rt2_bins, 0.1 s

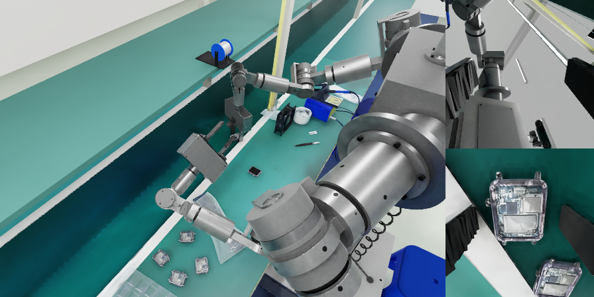R 515 -110 14, 0 0 -100, 90 -44 0, 64. L 409 147 276, -14 -92 37, 54 25 80, 66. Camera 23 741 904, 39 -59 -71, -83 -56 0

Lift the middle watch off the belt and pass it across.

0 128 128 128 128 128 128 101 128 128 128 128 128 128 81
